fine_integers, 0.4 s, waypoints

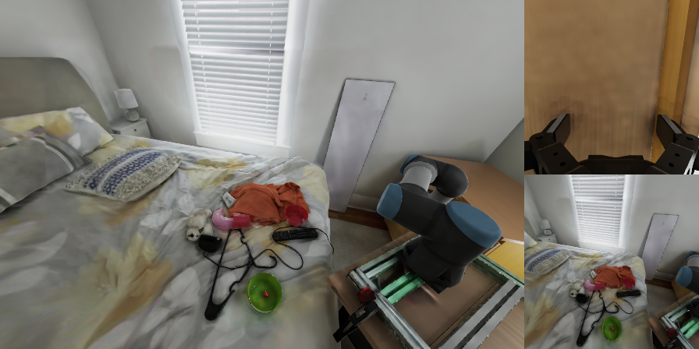R 207 -753 -30, -61 -78 -18, -10 -14 98, 85. Camera -61 661 696, 75 -35 -57, -41 -91 3
20676,-75267,-3044,16787,-5726,-4882,8493

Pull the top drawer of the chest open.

20671,-75491,-2921,16777,-5733,-4867,8492
